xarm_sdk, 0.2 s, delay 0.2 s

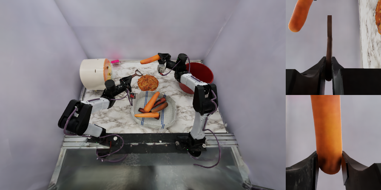R 556 -54 261, 45 89 -2, 14 -5 99, 37. L 394 135 201, 67 -74 -7, -8 3 -100, 10. Camera -110 16 853, 49 3 -87, 7 -100 0
right.set_servo_cartesian([556.1, -53.9, 261.1, 91.4, -8.6, 153.0])
right.set_gripper_position(350)
left.set_servo_cartesian([393.8, 135.3, 201.3, -94.3, -2.3, -137.5])
left.set_gripper_position(92)

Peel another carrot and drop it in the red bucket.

right.set_servo_cartesian([554.1, -51.4, 251.1, 91.1, -9.4, 153.6])
right.set_gripper_position(0)
left.set_servo_cartesian([449.1, 62.0, 207.0, -79.2, -0.6, -136.3])
left.set_gripper_position(0)
